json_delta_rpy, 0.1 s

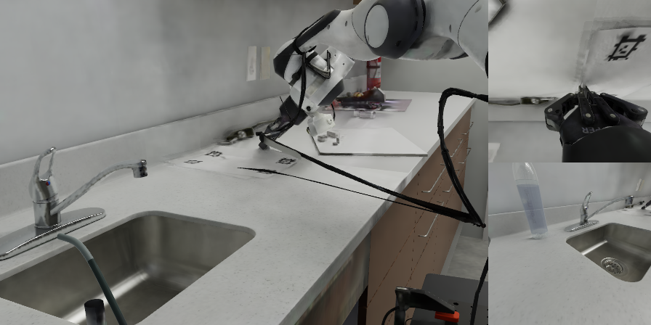R 666 -589 37, 66 -5 -75, 7 100 -1, 8. Camera 119 732 336, 41 -88 -24, -91 -42 -1

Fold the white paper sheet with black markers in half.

{"arm": {"position": {"x": 0.8, "y": 10.5, "z": 12.8}, "grip": 0.00}}
